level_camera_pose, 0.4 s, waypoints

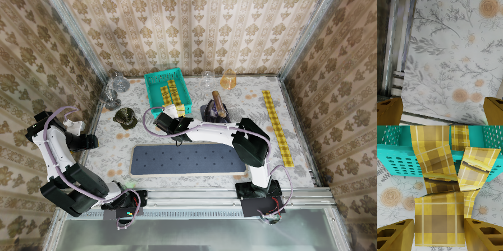R -90 743 446, -15 69 70, 95 -10 31, 44. L -464 695 296, -4 98 19, 97 -1 25, 70. Camera 852, -2 87 50, 100 3 0
R478686362485569570595490531044 L384674324496598519597499525070

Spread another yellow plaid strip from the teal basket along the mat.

R475665362477553581595496530041 L384674324496598519597499524071
